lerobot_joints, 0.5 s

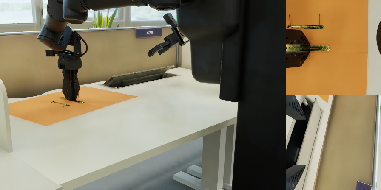R joints -13 -24 -11 -117 -10 69 29, 590 -326 141, 78 24 -58, 29 -96 -1, 108. L joints -88 27 -109 -49 160 51 54, 555 186 18, -1 0 -100, 17 -99 0, 16. Camera -667 957 389, 69 -68 -25, -70 -72 0
{"right_j1.pos": -12.6, "right_j2.pos": -24.0, "right_j3.pos": -10.8, "right_j4.pos": -116.9, "right_j5.pos": -9.7, "right_j6.pos": 69.1, "right_j7.pos": 29.3, "right_grip.pos": 100, "left_j1.pos": -88.0, "left_j2.pos": 26.6, "left_j3.pos": -108.7, "left_j4.pos": -49.2, "left_j5.pos": 159.6, "left_j6.pos": 51.0, "left_j7.pos": 54.4, "left_grip.pos": 15}

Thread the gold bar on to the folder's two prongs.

{"right_j1.pos": -12.6, "right_j2.pos": -24.0, "right_j3.pos": -10.8, "right_j4.pos": -116.9, "right_j5.pos": -9.7, "right_j6.pos": 69.1, "right_j7.pos": 29.3, "right_grip.pos": 100, "left_j1.pos": -87.8, "left_j2.pos": 26.5, "left_j3.pos": -108.8, "left_j4.pos": -49.0, "left_j5.pos": 158.9, "left_j6.pos": 51.2, "left_j7.pos": 53.7, "left_grip.pos": 29}
